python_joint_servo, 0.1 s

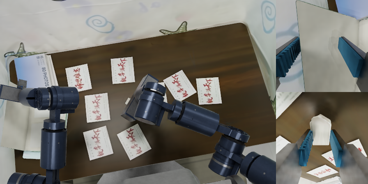R joints 136 -118 35 56 21 -87 11, 416 -5 56, 19 21 -96, -77 64 -1, 24. L joints -110 -103 -76 92 -134 96 13, 493 407 140, 38 53 -76, -16 -77 -62, 50. Camera 82 31 1211, 31 -6 -95, -18 -98 0
right.servo_j([2.371, -2.053, 0.612, 0.982, 0.358, -1.514, 0.200])
right.gripper.move(0.024)
left.servo_j([-1.913, -1.801, -1.333, 1.605, -2.346, 1.668, 0.230])
left.gripper.move(0.050)

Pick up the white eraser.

right.servo_j([2.349, -2.085, 0.572, 0.909, 0.361, -1.441, 0.176])
right.gripper.move(0.020)
